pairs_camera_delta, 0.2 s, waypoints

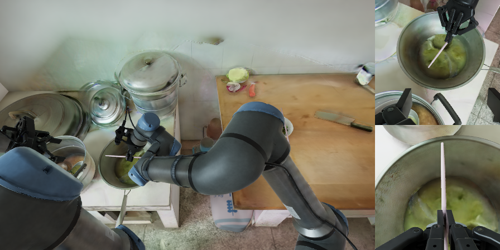R -283 148 991, -47 53 71, 8 -77 63, 5. L -482 98 800, 56 25 79, 49 67 -56, 88. Camera 1011, -3 -63 -77

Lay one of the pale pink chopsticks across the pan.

R: position x=-11 y=+37 z=+44 rotation rx=+0.0 ry=+0.1 rz=+0.1 grip=-5 | L: position x=+0 y=+0 z=+0 grip=-1
